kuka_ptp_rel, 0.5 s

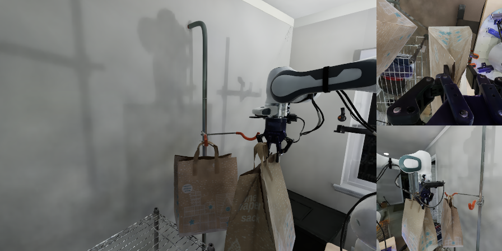R joints -17 -39 2 -138 3 97 -110, 325 -78 352, -2 4 -100, -100 -9 2, 32. Camera 79 658 605, 69 -70 -17, -71 -70 1

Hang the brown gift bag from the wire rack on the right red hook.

PTP_REL {A1 -2.51, A2 5.85, A3 -5.98, A4 4.58, A5 -3.30, A6 1.35, A7 -7.73}
GRIP(0.0)
